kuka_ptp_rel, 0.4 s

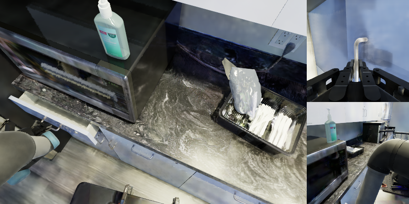R joints -123 -30 94 -174 -131 -28, 397 570 64, 69 -14 -71, 69 -15 70, 8. Camera 158 -32 984, 48 11 -87, 23 -97 0

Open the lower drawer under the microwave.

PTP_REL {A1 1.73, A2 -0.42, A3 0.59, A4 1.31, A5 -0.52, A6 2.21}
GRIP(0.0)
